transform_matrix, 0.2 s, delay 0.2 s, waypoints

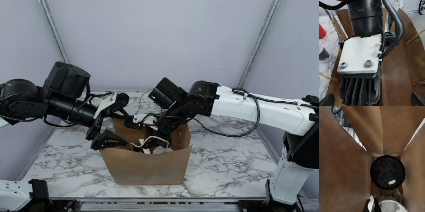R 124 43 229, -12 61 -79, 99 4 -12, 5. L 121 101 310, 7 -82 -57, -100 -7 -4, 94. Camera -176 7 647, 77 -1 -64, 0 -100 2
right matrix: 0.042 0.992 -0.123 0.124 0.794 0.042 0.607 0.043 0.607 -0.123 -0.785 0.229; gripper: 0.005
left matrix: 0.009 -0.997 0.075 0.121 -0.575 -0.066 -0.815 0.101 0.818 -0.035 -0.574 0.310; gripper: 0.094

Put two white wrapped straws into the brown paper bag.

right matrix: 0.042 0.992 -0.123 0.124 0.769 0.046 0.637 0.049 0.638 -0.121 -0.761 0.227; gripper: 0.002
left matrix: 0.050 -0.995 0.081 0.121 -0.598 -0.095 -0.796 0.105 0.800 -0.009 -0.600 0.304
